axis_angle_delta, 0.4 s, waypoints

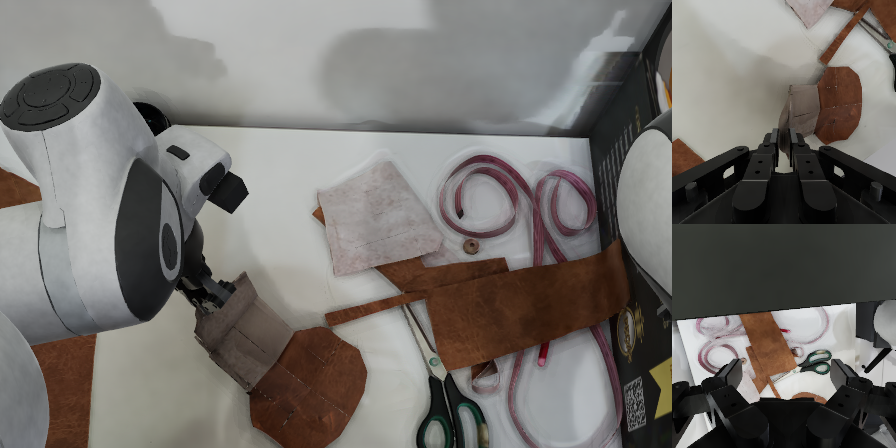R 326 -239 302, -2 1 -100, -100 5 2, 85. L 311 175 144, -7 -16 -99, -50 -85 17, 9. Camera 67 13 882, 42 4 -91, 9 -100 0

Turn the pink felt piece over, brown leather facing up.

left position: 5.3 7.5 -6.6; rotation: -0.77 0.64 -0.03 7.9; gripper: 0.0
